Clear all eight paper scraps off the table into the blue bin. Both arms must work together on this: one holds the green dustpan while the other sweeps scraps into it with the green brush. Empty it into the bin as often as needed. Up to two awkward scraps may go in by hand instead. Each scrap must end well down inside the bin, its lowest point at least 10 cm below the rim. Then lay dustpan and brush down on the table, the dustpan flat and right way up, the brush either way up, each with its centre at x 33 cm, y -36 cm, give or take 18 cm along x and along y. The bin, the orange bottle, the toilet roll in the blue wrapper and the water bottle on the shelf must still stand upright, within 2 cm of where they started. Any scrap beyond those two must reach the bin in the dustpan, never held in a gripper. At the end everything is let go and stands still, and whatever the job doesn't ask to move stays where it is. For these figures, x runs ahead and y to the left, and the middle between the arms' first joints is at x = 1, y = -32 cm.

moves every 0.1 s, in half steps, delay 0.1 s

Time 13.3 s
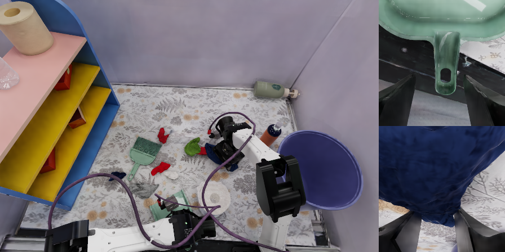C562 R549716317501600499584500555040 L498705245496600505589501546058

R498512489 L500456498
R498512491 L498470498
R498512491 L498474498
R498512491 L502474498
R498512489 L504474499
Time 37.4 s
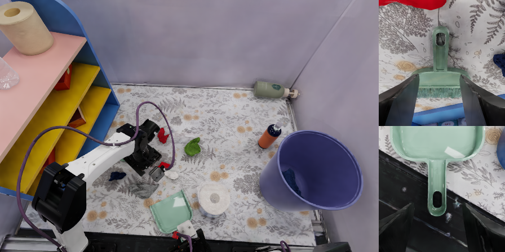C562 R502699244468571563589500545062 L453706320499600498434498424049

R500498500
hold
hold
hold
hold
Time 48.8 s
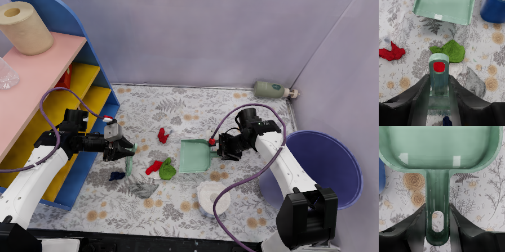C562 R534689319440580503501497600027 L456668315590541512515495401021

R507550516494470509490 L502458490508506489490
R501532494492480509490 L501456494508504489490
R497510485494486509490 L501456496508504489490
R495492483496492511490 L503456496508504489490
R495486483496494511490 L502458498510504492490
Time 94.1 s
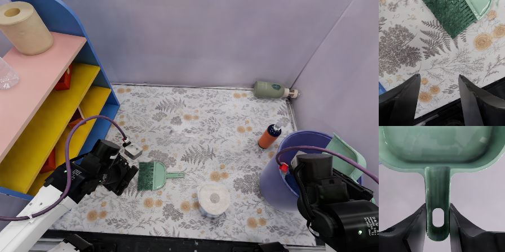C562 R603623268578551535532418547027 L445680293524590536582501443046

R489510492609550548490 L484496499499482494500
R479512512599542548490 L490500500498488498500
R475512526590534548490 L490500500498490498500
R470508539579526544490 L492500500500492498500
R469504543574518541490 L492498500500492498500
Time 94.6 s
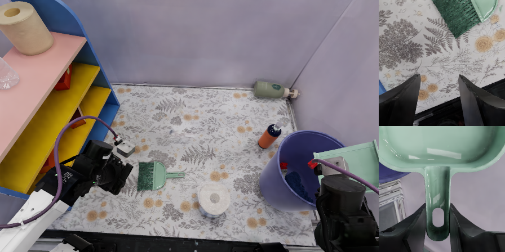C562 R600627260571554546565424490027 L443679293523589538586499449046

R475502542557514531490 L494500501500492498500
R481500543546510523490 L496498501
R492496543530510512490
R500492543522510504490
R506488540515508499490
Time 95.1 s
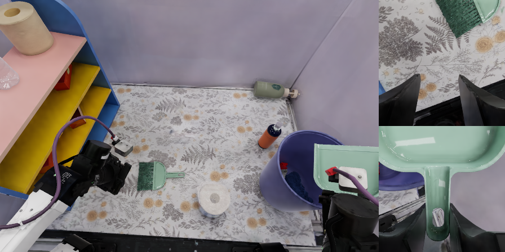C562 R595629260562555557577444469027 L442679293523589538588498452046

R508486540513508496490
R509486538511508494490
R511484537510508492490
R512484531510510492490
R513484527508508491490
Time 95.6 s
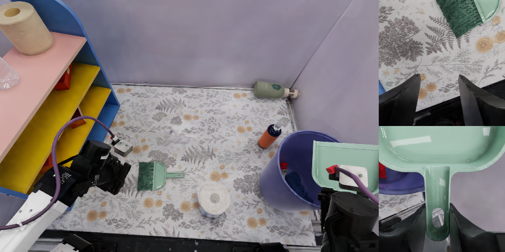C562 R594629262561554558578447467027 L442679293522589539588499452046

R511486518507506493490
R507488507507504495490
R504492499
R503496496
R501500496
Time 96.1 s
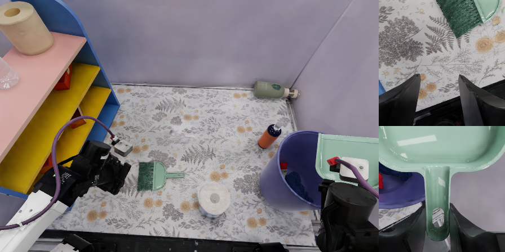C562 R596627265565550558575446463027 L442679293522589539588499452046

R499502496
R499502496
R499502496
R498502498
hold
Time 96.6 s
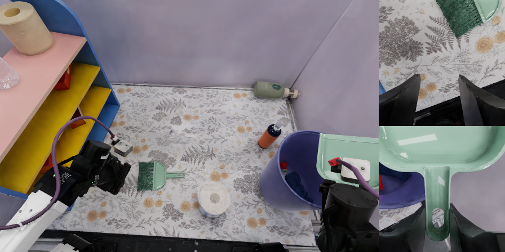C562 R596627265565549558575446462027 L442679293522589539588499452046

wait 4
R480510510504492511490
R461516521510484522490
R437524532515474536490
R419528537520466543490
R402530542519456547490
R390528544517450548490
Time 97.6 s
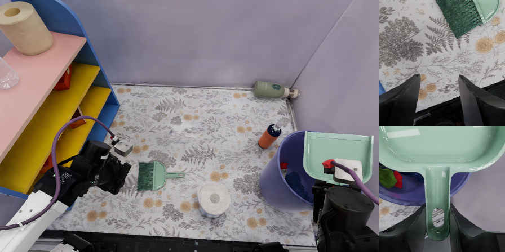C562 R589631268551554567585457470027 L442679293523589539588499452046

R377522543513442547490
R368516541510436545490
R361516532506432540490
R361516524503430537490
R387516515502444529490
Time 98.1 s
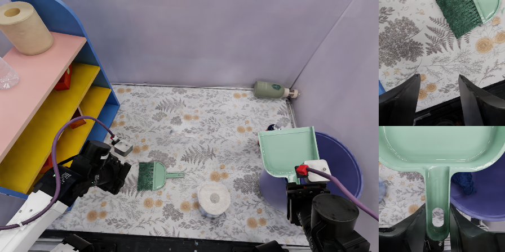C562 R568637273510560579597477505027 L442679293523589539588499452046

R417514510501460525490
R447504508503476517490
R466494508506486513490
R476488508506492511490
R480488508506494509490
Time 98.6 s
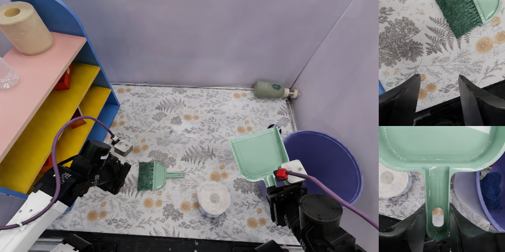C562 R558641274490562578596486524027 L442679293523589539588499452046

R482488509506494509490
R484488507506496509490
R486490508505496507490
R493494505503498505490
R495496503
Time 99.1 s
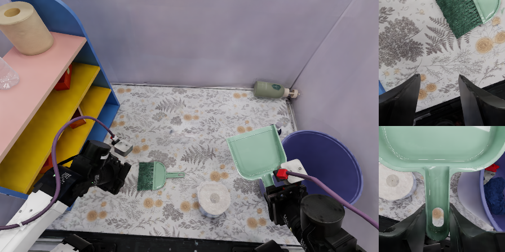C562 R556640275486560579596488526027 L442679293523589539588499452046

hold
hold
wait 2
R479500494497486504490
R456500487497472507490
R419500478494446511490
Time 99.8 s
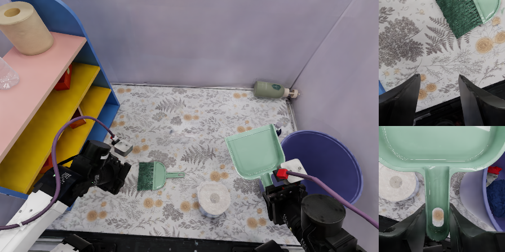C562 R555639275483560578595490528027 L442679293523589539588499452046

R389500472496424511490
R397516496495422503490
R411534526495426495490
R445576575489442482490
R468606610485452473490
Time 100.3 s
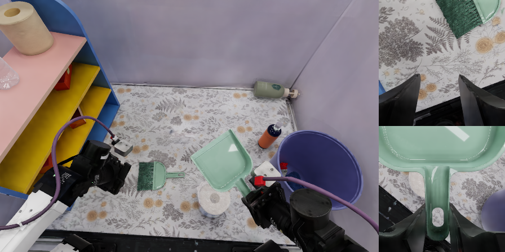C562 R540642274454562564580497561027 L442679293523589539588499452046

R482630625484454466490
R487638628484452466490
R490638624486452469490
R492636625485452471490
R490632622489456473490
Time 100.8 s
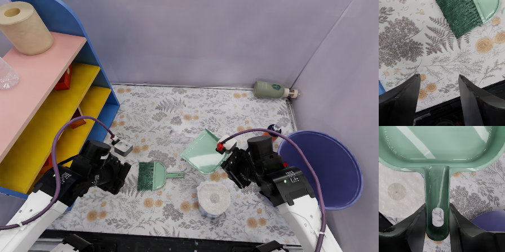C562 R537672298459583538565497576027 L442679293523589539588499452046

R488630622488460477490
R486604603497468485490
R489582588506476491490
R497568544505484495490
R505566515501488496490
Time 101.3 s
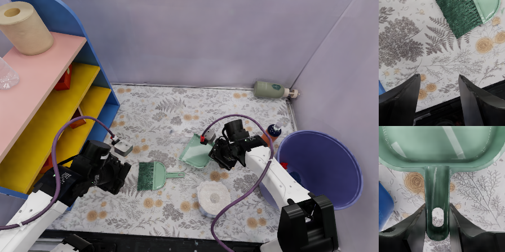C562 R535700316464591520550500586026 L442679293523589539588499452046

R509560498499492496490
R511558486495492495490
R508536489496494497490
R507518495498494498490
R507510493498494498490
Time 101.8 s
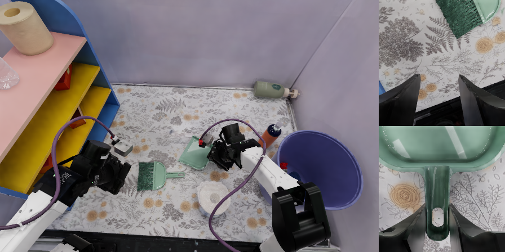C562 R535708317464591521549499587027 L442679293523589539588499452046

R509510487494494497490
R510512482493494497527
R510512478491496496527
R516496460483496495526
R519480445477496493500
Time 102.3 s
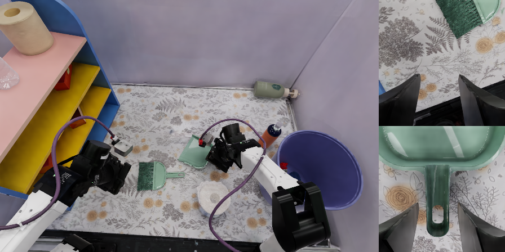C562 R535709318464591522548497588051 L442679293523589539588499452046

R521432457483496495500
R516384479494498499500
R509364506508498502500
R506372509513498505500
R505418493506498503500
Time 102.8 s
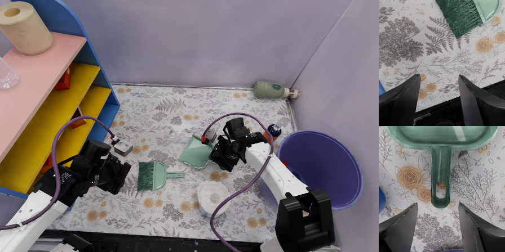C562 R538697316466592519547500588052 L442679293523589539588499452046

R503460482
R501480482494498501500
R498480487
R498478491
R497478493
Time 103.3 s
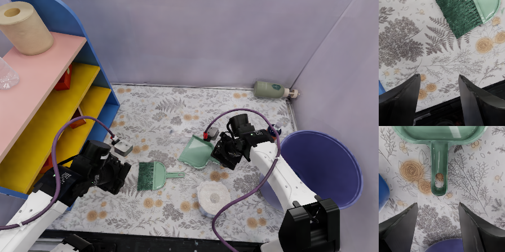C562 R539692316466592519548499588052 L442679293523589539588499452046

R497480495
R496484497
R496488497
R498490500
R498492502
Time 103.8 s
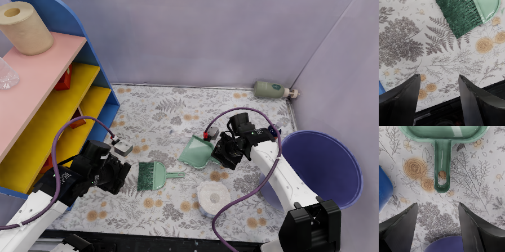C562 R539690315465592518547500588052 L442679293523589539588499452046

R500496502
hold
hold
hold
hold
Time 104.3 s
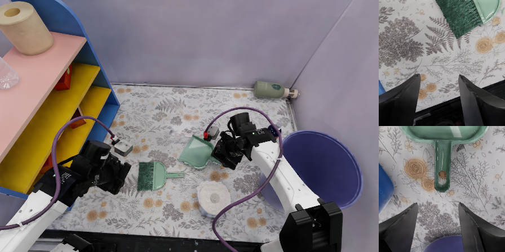C562 R538690315465592518546500589052 L442679293523589539588499452046

hold
hold
hold
hold
hold
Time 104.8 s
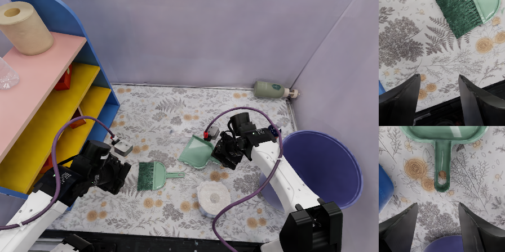C562 R539690315465592519547500588052 L442679293523589539588499452046

hold
hold
hold
hold
hold
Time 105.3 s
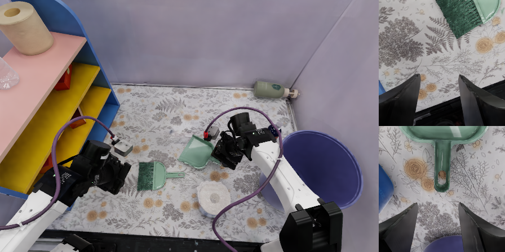C562 R539690315465592519547500588052 L442679293523589539588499452046

done
